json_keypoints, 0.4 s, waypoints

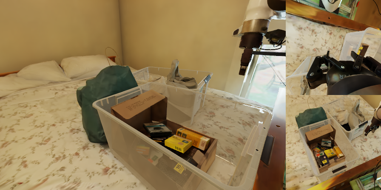R 325 56 257, -7 21 -98, -21 95 22, 88. Camera 168 783 441, 68 -60 -42, -66 -75 -1
{"arm": {"points": [333.5, 31.3, 374.3, 336.3, 4.4, 245.4, 314.0, 107.9, 268.9]}}

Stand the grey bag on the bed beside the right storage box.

{"arm": {"points": [383.4, 7.7, 376.0, 402.4, -22.5, 249.2, 382.1, 82.4, 267.5]}}
